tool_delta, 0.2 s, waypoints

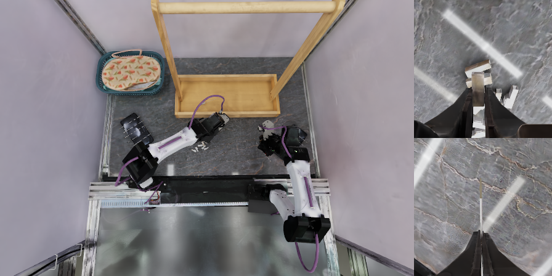R 260 890 155, -45 81 38, 79 15 60, 0. L 9 936 216, 25 93 25, 71 0 -71, 8. Camera 1004, 0 98 21, 100 0 0

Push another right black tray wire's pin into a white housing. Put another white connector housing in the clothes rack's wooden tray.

R525428512513499532499 L536517474481519555492
